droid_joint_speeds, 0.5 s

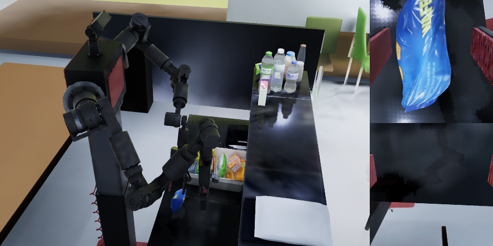R joints -70 61 126 -110 44 141 16, 449 -440 379, 1 1 -100, -4 -100 -1, 86. L joints 21 99 -4 -58 -73 49 15, 298 -121 113, -8 -33 -94, -97 23 0, 64. Camera 488 -1562 1513, -8 82 -56, 99 10 0

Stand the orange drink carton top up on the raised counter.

[0.00, 0.00, 0.00, 0.00, 0.00, 0.00, 0.00, 0.00, 0.45, -0.39, -0.50, -0.51, 0.46, 0.13, 0.11, 0.23]
